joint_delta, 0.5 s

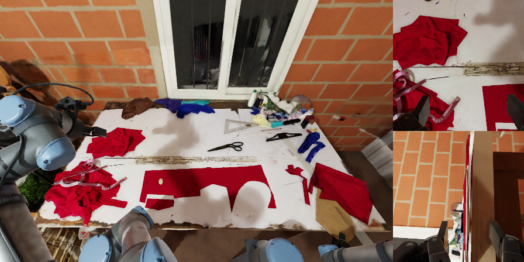R joints -180 -132 -145 -80 210 -90, 97 -718 8, 87 -50 4, 1 -6 -100, 50. L joints -45 -54 -109 -84 70 40, 380 406 434, 50 1 -87, 0 -100 -1, 87. Camera -57 -35 939, 67 2 -74, 1 -100 -1

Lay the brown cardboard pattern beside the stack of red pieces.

R500501500498500500458
